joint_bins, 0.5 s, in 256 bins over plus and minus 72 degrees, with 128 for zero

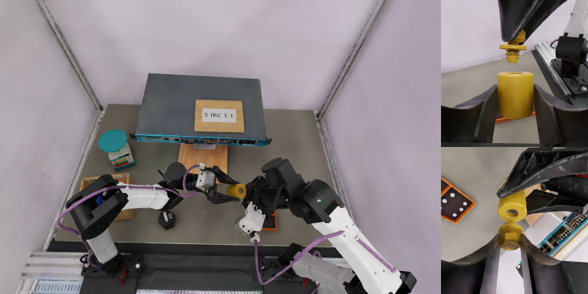R joints 42 55 73 -73 -12 -105, 176 -152 280, 27 53 -81, 42 69 59, 27. L joints -48 101 46 67 51 1, 199 -111 225, -17 -98 13, -97 15 -17, 46. Camera -140 -46 964, 57 -1 -82, 2 -100 3

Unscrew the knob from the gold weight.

128 128 128 128 128 128 0 128 128 128 128 128 128 0
